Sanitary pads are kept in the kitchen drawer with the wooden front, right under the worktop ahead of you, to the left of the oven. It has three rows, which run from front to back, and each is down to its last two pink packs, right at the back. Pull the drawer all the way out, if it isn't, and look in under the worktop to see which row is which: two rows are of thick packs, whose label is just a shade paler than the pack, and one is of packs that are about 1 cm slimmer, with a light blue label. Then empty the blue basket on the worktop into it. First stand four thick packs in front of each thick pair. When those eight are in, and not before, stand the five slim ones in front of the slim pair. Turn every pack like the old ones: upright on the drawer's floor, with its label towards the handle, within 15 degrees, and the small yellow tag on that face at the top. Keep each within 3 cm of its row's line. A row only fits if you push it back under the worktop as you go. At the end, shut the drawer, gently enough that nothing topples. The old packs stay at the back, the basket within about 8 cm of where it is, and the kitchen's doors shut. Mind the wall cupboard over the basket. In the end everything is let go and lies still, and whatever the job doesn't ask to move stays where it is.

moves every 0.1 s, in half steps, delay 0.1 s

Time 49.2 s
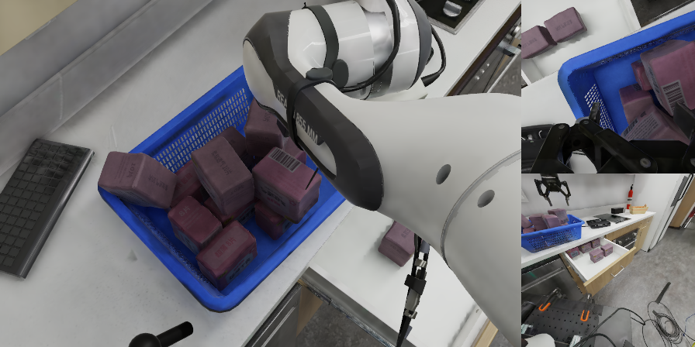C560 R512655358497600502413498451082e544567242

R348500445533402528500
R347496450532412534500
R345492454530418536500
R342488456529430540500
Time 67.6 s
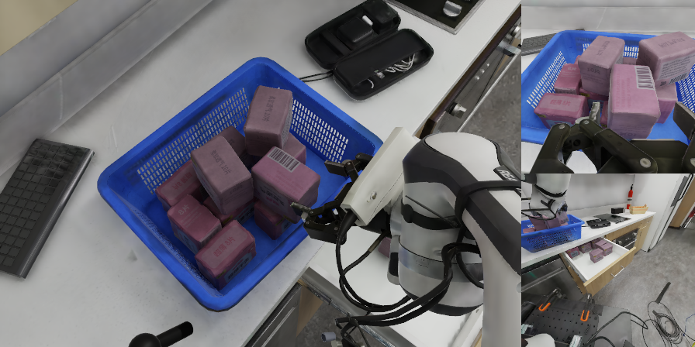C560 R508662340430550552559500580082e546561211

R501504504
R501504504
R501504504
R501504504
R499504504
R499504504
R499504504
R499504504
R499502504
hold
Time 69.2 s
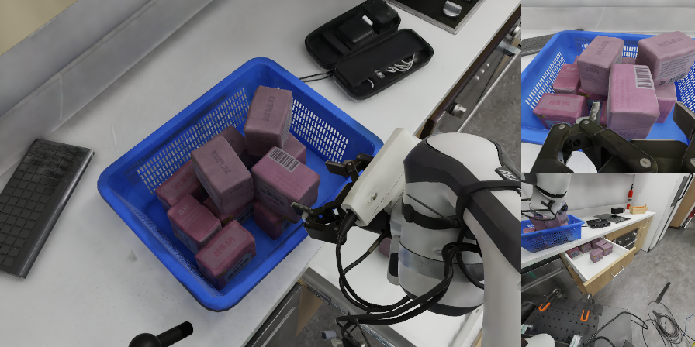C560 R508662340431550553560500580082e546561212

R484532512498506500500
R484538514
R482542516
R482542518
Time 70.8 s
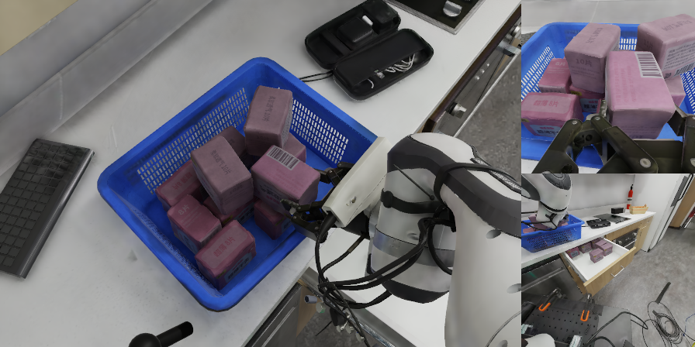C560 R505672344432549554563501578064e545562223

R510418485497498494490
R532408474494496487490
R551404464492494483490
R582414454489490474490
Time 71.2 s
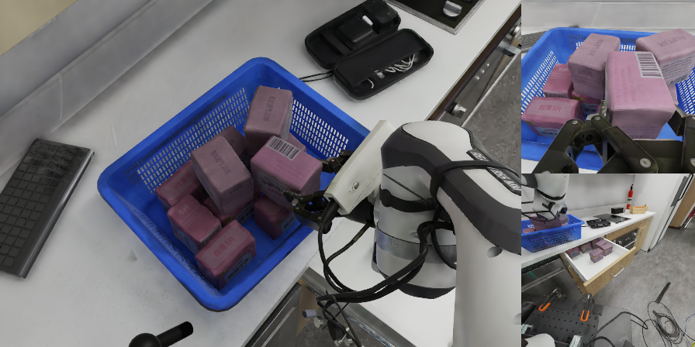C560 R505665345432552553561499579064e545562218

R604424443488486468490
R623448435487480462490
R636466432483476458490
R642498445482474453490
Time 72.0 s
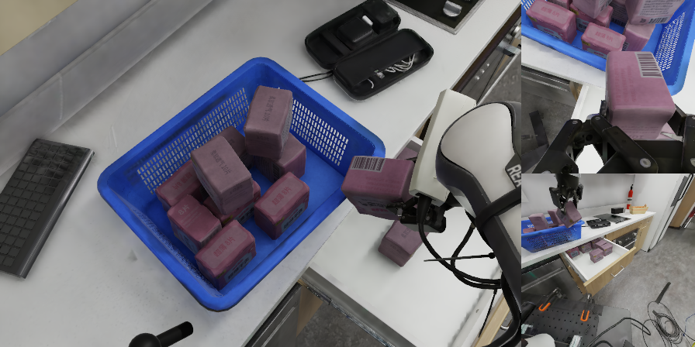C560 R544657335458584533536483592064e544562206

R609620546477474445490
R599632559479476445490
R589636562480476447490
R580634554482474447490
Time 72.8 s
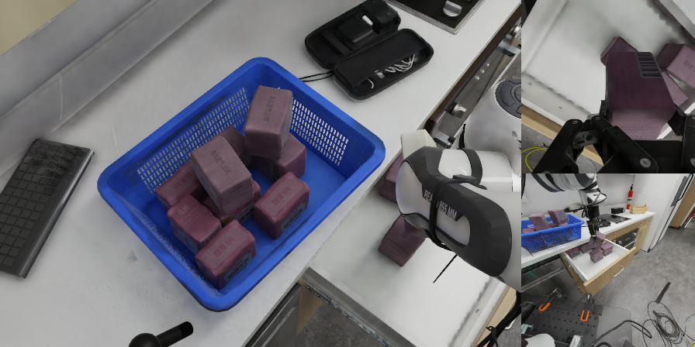C560 R572694344506599509497491600064e554566238

R504546436502438452490
R488520400506432456490
R478500372509430461490
R470478353512430465490
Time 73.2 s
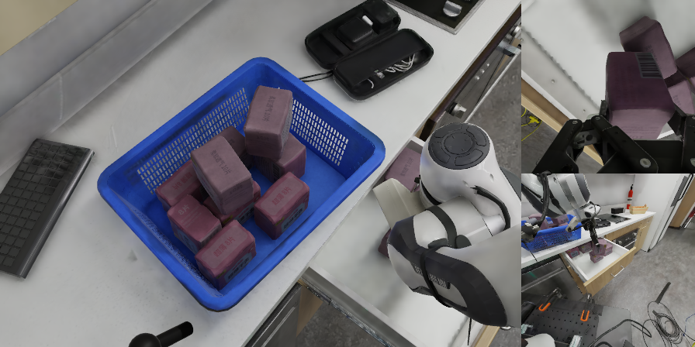C560 R573704338526596513464497593064e555567240

R465464342516432470490
R465460346517438476490
R468462355517444480490
R480474385514460486490
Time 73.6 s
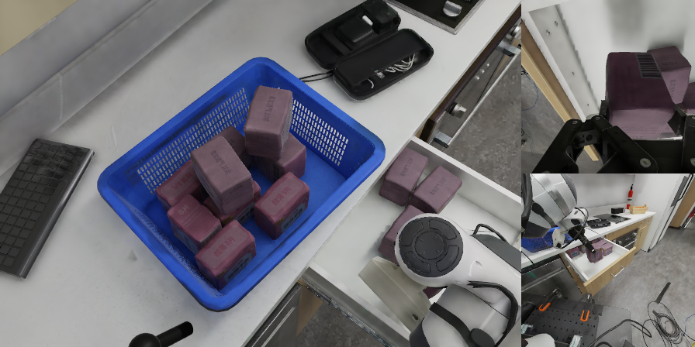C560 R567703321531591529433500574064e550563226

R489484414511472489490
R495492447509486493490
R498498469509492495490
R498496484506496497490
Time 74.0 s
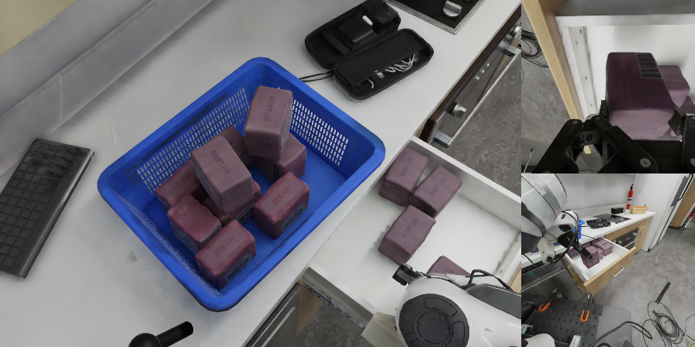C560 R565703309531588537423501563064e546562215

R498494488
R497492492
R499492492
R499492492
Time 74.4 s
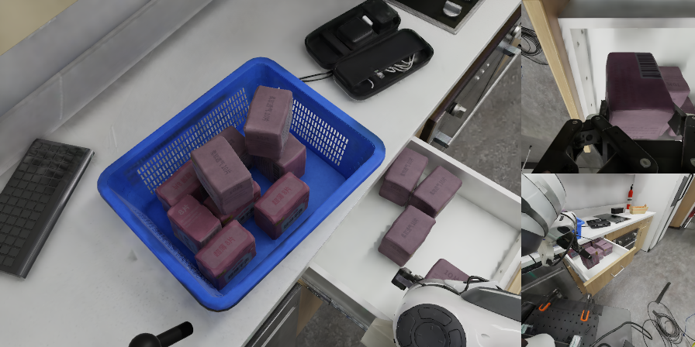C560 R565703308532587538422501563064e546562215

R499492492
R499492492
R501492492
R501492494
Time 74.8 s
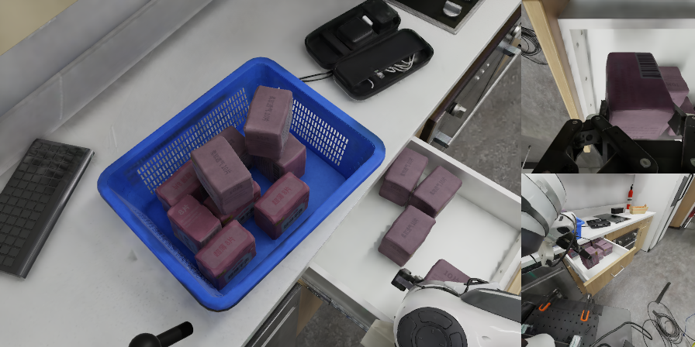C560 R565703308531587538422500562064e546562215

R501494496
hold
hold
hold
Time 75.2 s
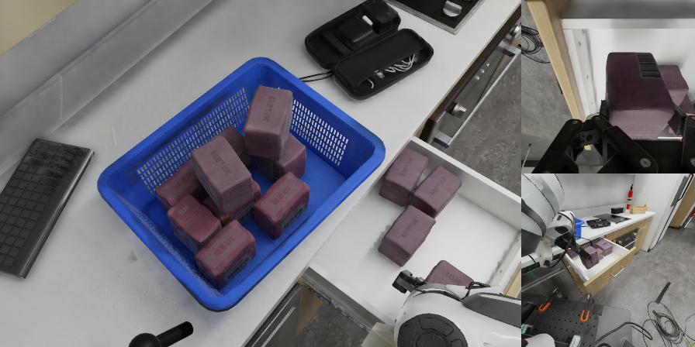C560 R565702307532586540422500562064e545562213

hold
hold
R500516502499500504490
R500530502497500508490
R499554504497500508490
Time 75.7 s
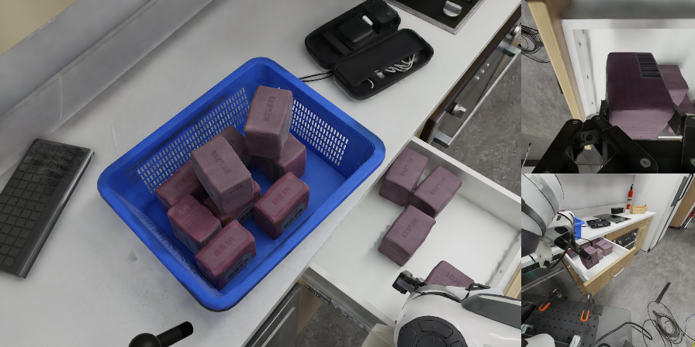C560 R565702307531586540422500562064e545562213

R499576510495500509490
R498594514495500507490
R502608518495500505490
R503612523
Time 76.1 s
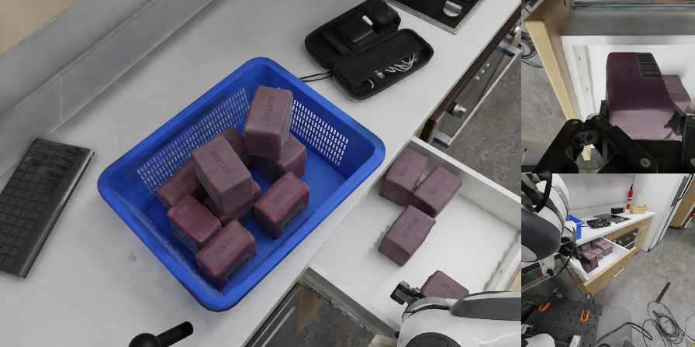C560 R564708305529587541421497561064e548562220

R501612526
R496598528
R493586527
R493560525
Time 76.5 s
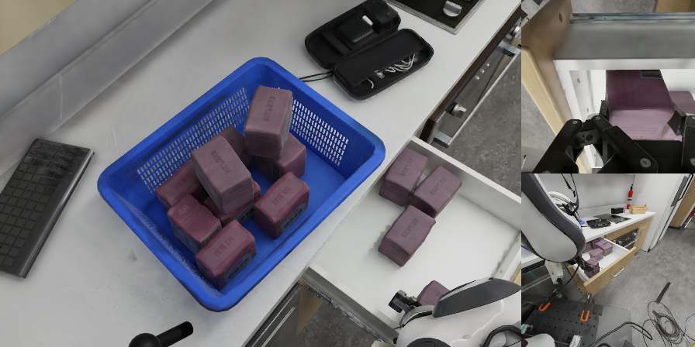C560 R566722304528588539422497562064e555565237

R495540524
R497524522
R499516520
R500514518
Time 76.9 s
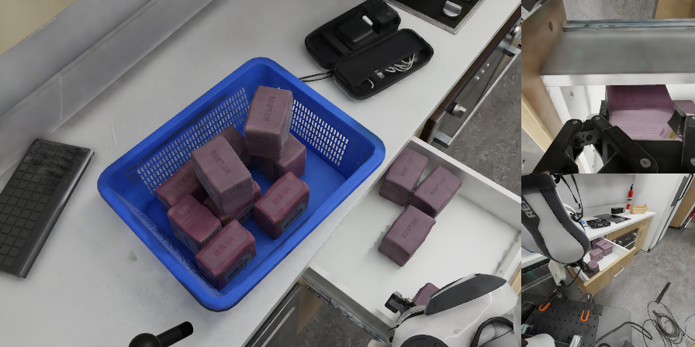C560 R565727305527589538422497562064e558568243

R500514516
R498514514
R499512510
R499508504
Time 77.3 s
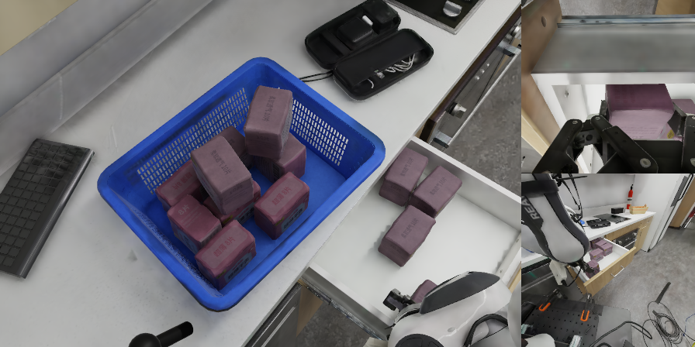C560 R565728307528588539421497562064e558568245

R502502500
R504500499
R504496499
R504498497
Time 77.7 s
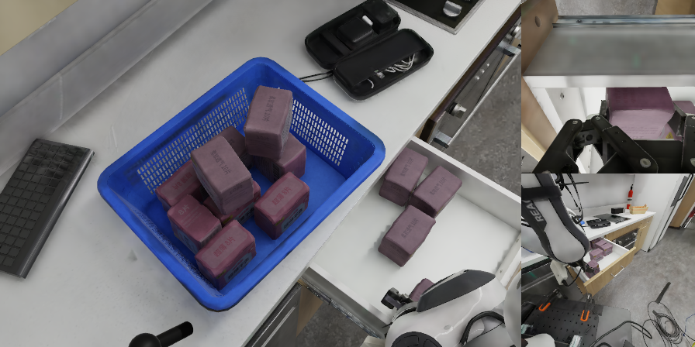C560 R564729308528588539421498562064e558569246

R504498497
R504498497
R502496498
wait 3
R500496498500500500518
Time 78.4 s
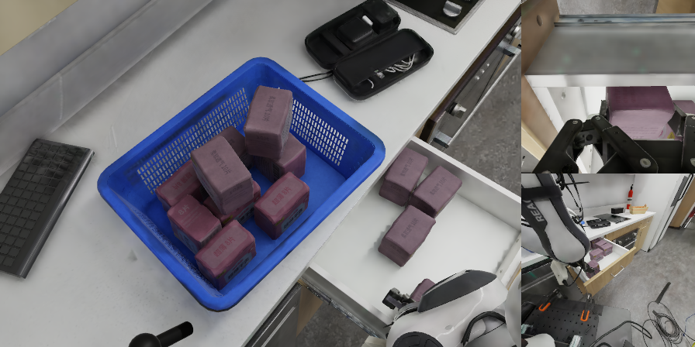C560 R565729308528588539421498562064e558569246

R498496498500500500518
R498496498500500500518
R498494498500500500513
R497480494500500500505
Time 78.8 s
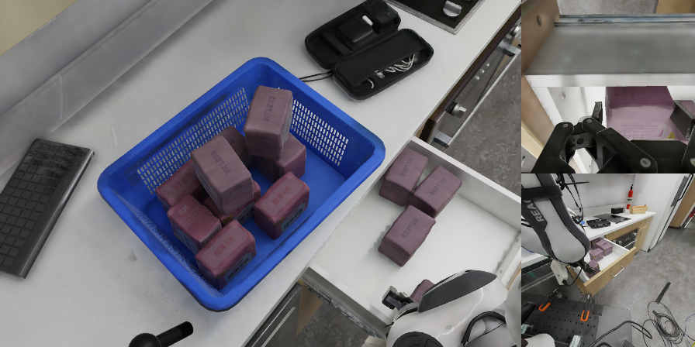C560 R565729308528588539421498562079e558569246

R495464491
R492444487496502501500
R490428483494504501500
R494428485490506501500
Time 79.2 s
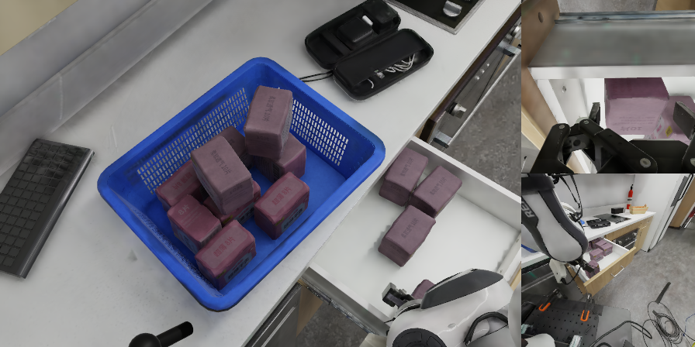C560 R565725308528588538422498563082e557568242

R496436485488508500500
R500452488484510500500
R501468490482510500500
R503480494480510501500
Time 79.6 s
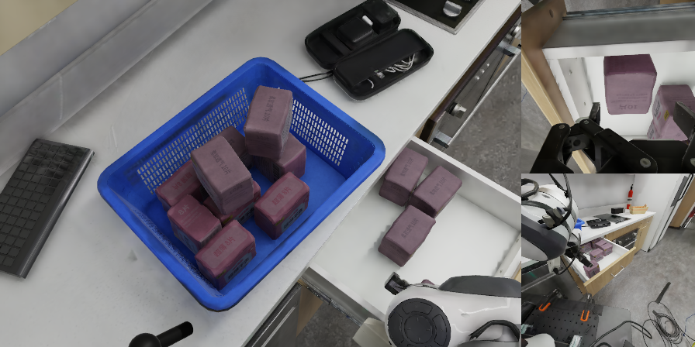C560 R564716308530590531427501568082e553564233

R504488497477508503500
R510496499473508503500
R516502502469508504500
R517508506465504508500
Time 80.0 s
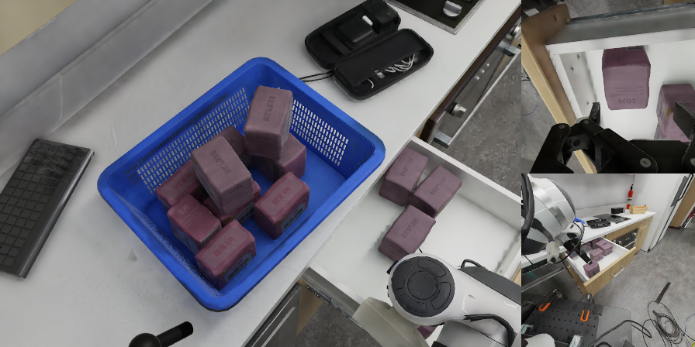C560 R564714309528594520431506572082e551563230

R518512514462502511500
R520520521459496519500
R517532524454490526500
R519542527449484536500
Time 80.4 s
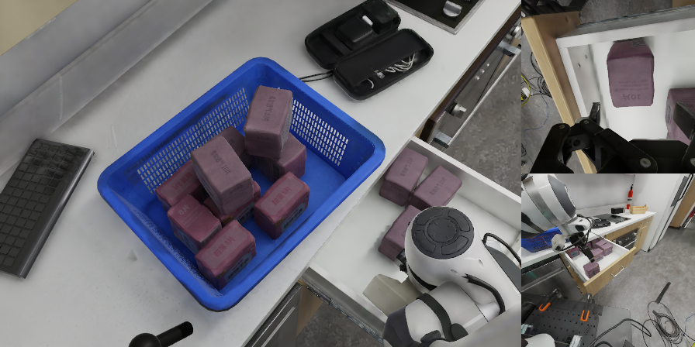C560 R567713311523597504432512573082e552564232

R518548531446482544500
R518546531445482552500
R516544530444484557500
R511536526446490562500
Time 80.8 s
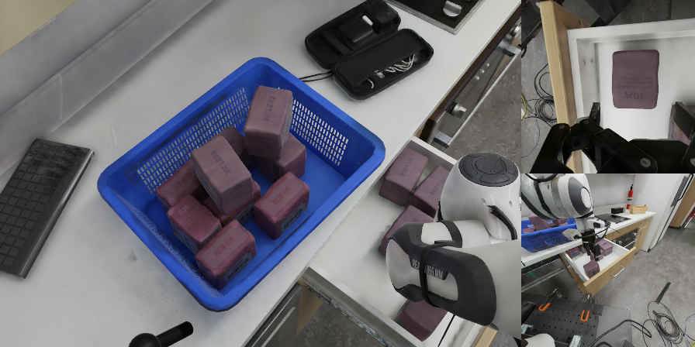C560 R571715314505598482425515564082e557567242

R503530525448496564500
R495524522452500564500e605594610
R492518519456504563500e604600602
R486518516461506556500
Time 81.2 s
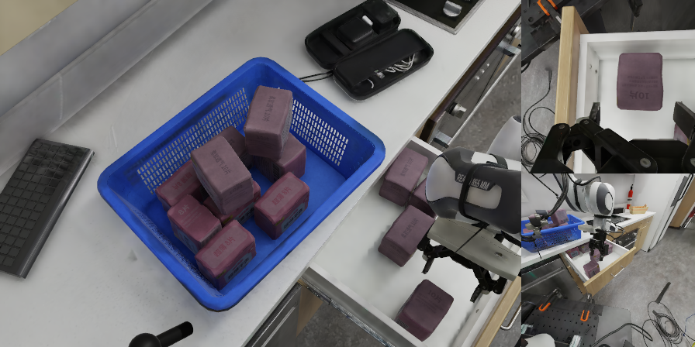C560 R574716314483591461421511560082e565574254

R484518514465508550500
R481526510475508539500
R477532507482506532500
R477526505489504523500
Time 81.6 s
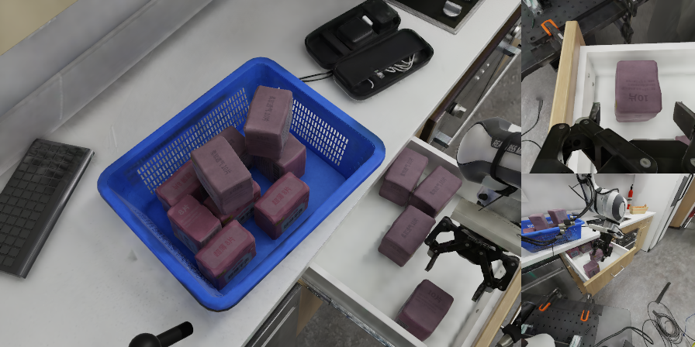C560 R574717315463577448422504562082e576585263

R479518503492502517500
R481508504494500515500
R483504504494500513500
R484504502497502512500
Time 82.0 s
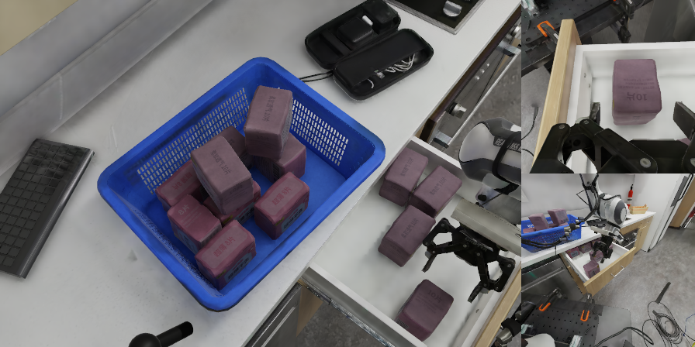C560 R573719315460574446422503562082e578589266

R486506502497502512500
R488508500497502510500
R494506499497500508500
R496504501
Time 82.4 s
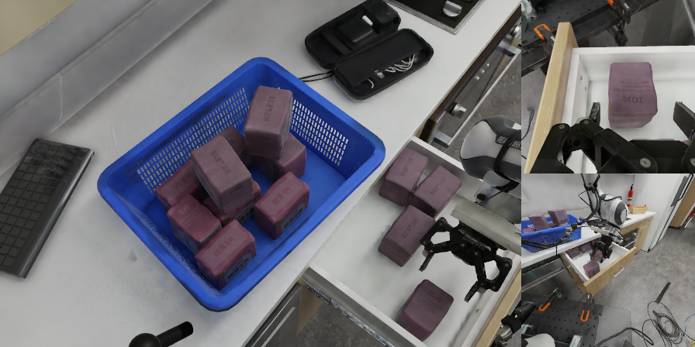C560 R572719315457572445422501563082e579590267

hold
hold
hold
hold
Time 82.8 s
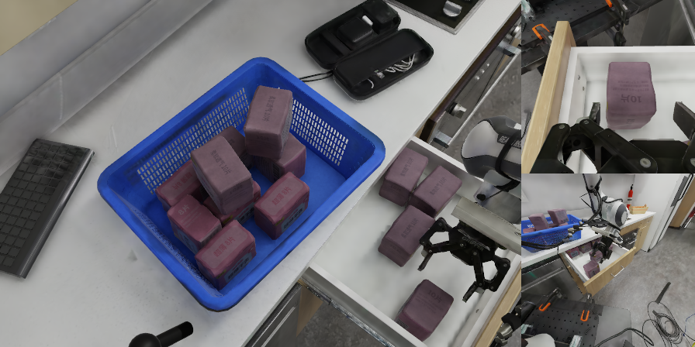C560 R571720316455570445422499563082e580591268

R502498496
R502498496
R502498496
R502498496
R502498496
R502498496
R502498496
R502498496
R502498496
R502498496
R501498496
R501498496
R501500496
R499500496
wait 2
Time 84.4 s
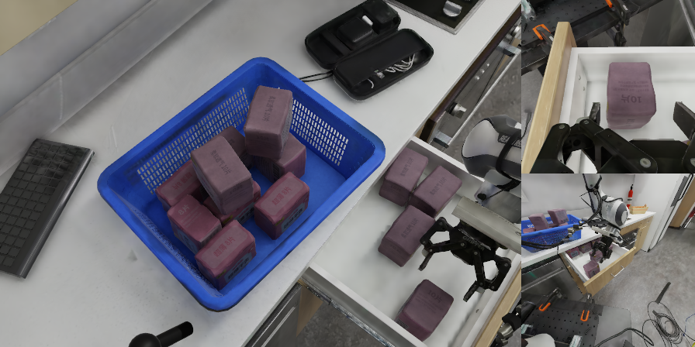C560 R571720316455570445422500563082e580591267

hold
hold
hold
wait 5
R499510496500504498500
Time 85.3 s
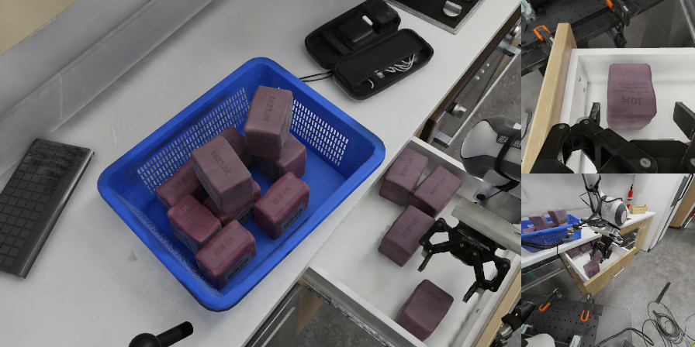C560 R571720315456570444422500562082e580591267

R495518489500506498500
R492530487500506498500
R488540486502506498500
R485548488502506500500
R483554490
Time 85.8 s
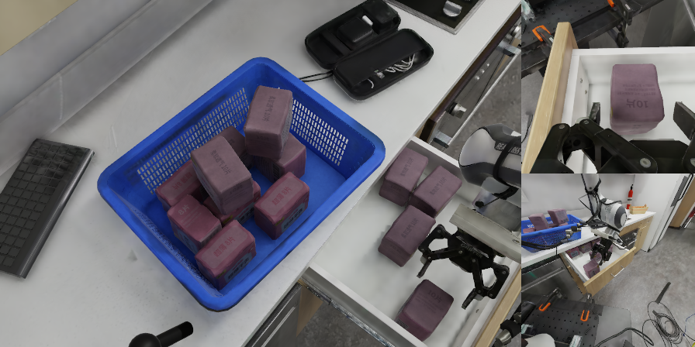C560 R571723313456570444422501563082e580591267

R483554494
R482556498
R486548502
R487538504
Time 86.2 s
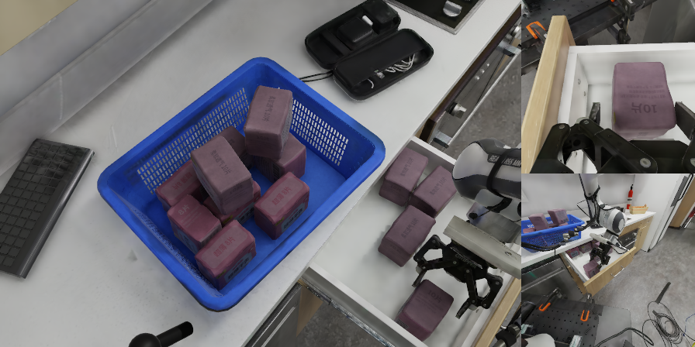C560 R569728310455570445423501564082e581592268

R491528509
R495520511
R494516513504504501460
R496514514504504501460
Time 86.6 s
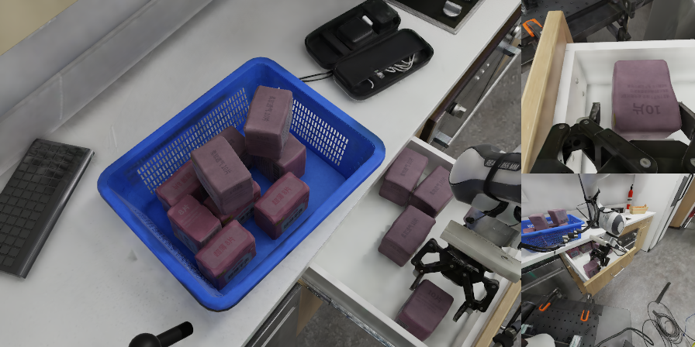C560 R569730309455570445423501564082e581593269

R494514513502504500460
R495512509502502502460
R497492510502502500460
R497474512504502499460
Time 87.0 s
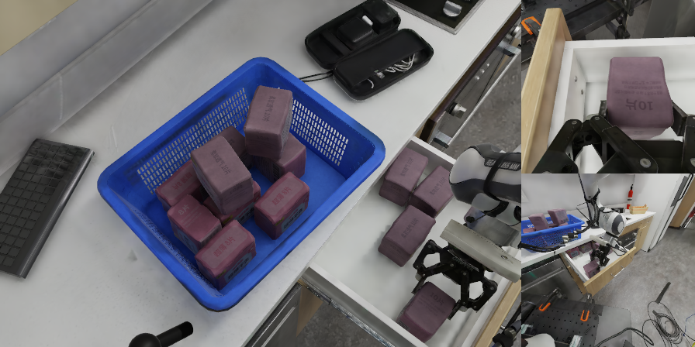C560 R569730310455571445423501564065e581593269

R508460529514498486460
R521446543525494475490
R535442559538490458490
R545440562547488445490
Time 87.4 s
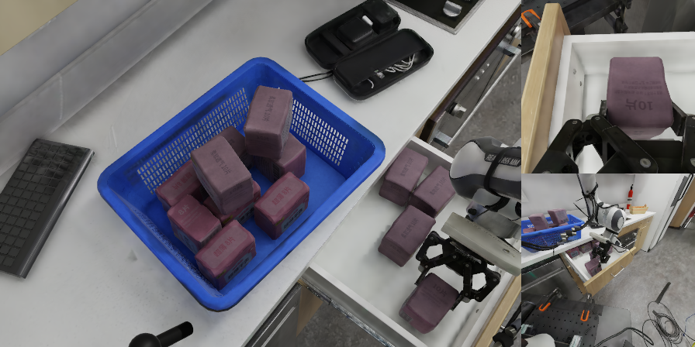C560 R571727315460577451423501563064e578589266

R549438561552492438490
R548436554555496434490
R550430549555502434490
R551428547556506437490
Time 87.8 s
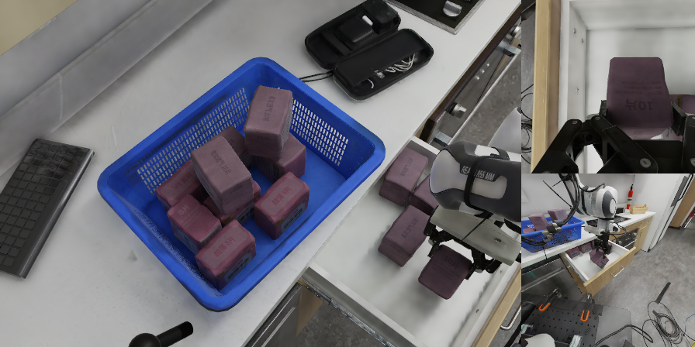C560 R578720326484594469421507561064e570579259

R552426551558508441490
R553428557557508447490
R558436568558502457490
R561444578557496465490
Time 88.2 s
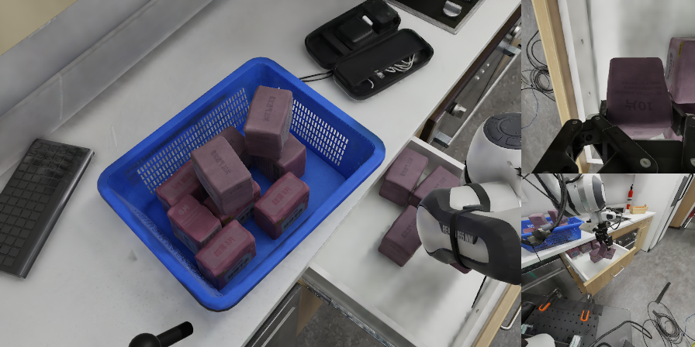C560 R588709338519598502427513567064e561571248

R560460582551490476490
R558474584546486486490
R545494572535486492490
R536514563525488495490
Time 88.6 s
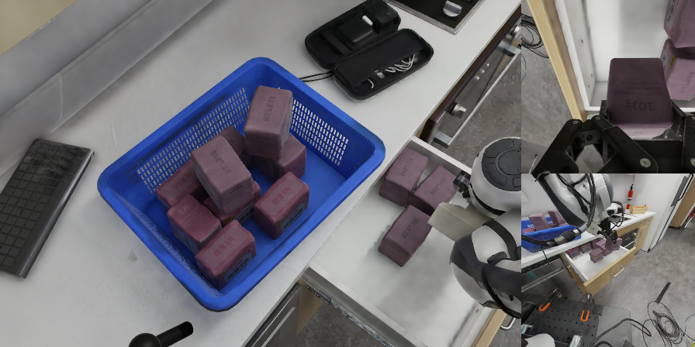C560 R596702348531591527426506567064e561569246

R524530551514490498490
R515538544508494497490
R508532535504496499490
R506522529
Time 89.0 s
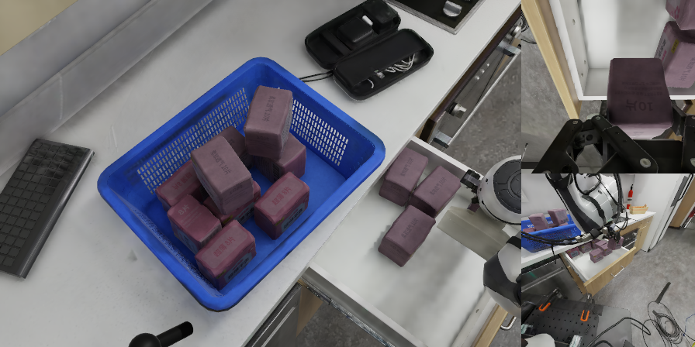C560 R600703353531587538423500564064e563572250

R507514525
R509508523
R509508521
R510508519
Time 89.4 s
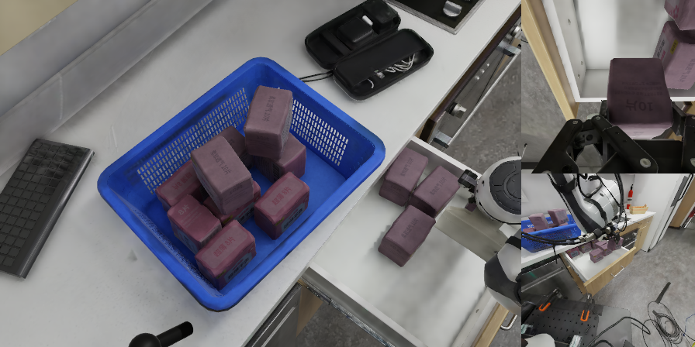C560 R599705354531587538423500563064e563573252

R508508517
R504508513
R503506506
hold
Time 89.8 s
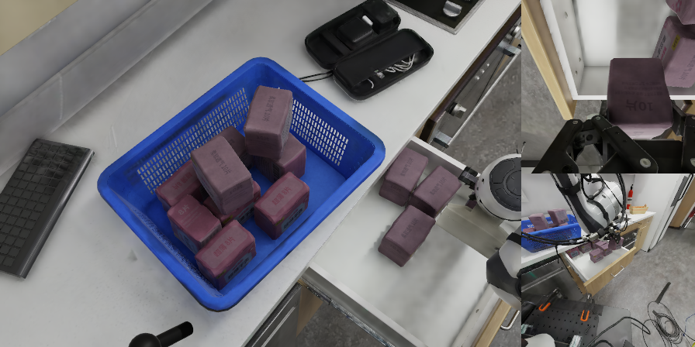C560 R600706356531587539422500563064e564574254

hold
R500496498
R501496496
R501496496
R501496496
R499496496
R499496496
R499496496
R499496496
R499496496
R499496496
R499496496
R499498496
